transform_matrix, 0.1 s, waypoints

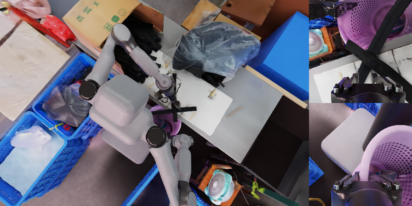R 22 -248 -95, -14 37 -92, 77 63 13, 14. L 252 -229 21, -11 -56 -82, 34 76 -56, 26. Camera -9 -201 1372, 14 10 -98, 56 -83 0
right matrix: -0.626 0.768 -0.137 0.022 0.689 0.626 0.365 -0.248 0.366 0.134 -0.921 -0.095; gripper: 0.014
left matrix: -0.933 0.343 -0.113 0.252 0.345 0.757 -0.555 -0.229 -0.105 -0.557 -0.824 0.021; gripper: 0.026

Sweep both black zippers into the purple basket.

right matrix: -0.632 0.762 -0.139 0.028 0.682 0.632 0.369 -0.228 0.369 0.139 -0.919 -0.093; gripper: 0.000
left matrix: -0.932 0.344 -0.114 0.253 0.347 0.756 -0.555 -0.230 -0.105 -0.557 -0.824 0.021; gripper: 0.027
